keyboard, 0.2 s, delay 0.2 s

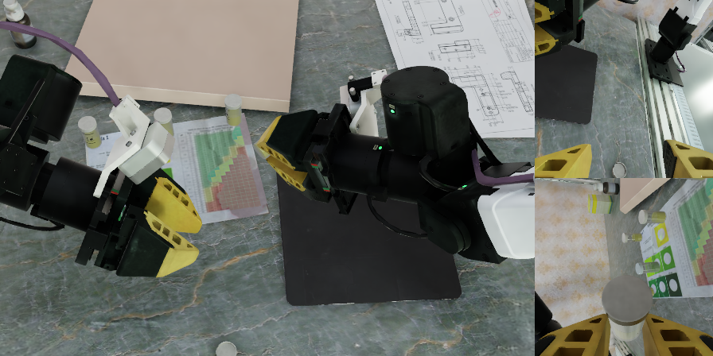R 10 574 414, -83 36 42, 36 93 -10, 19. L -69 556 301, 92 35 -18, -2 -42 -91, 44. Camera 711, 1 83 55, 100 -1 0

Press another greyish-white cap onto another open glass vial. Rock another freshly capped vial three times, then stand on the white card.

R> i20 q9 l10 x19 L> a4 f16 s11 i4 e1 x1
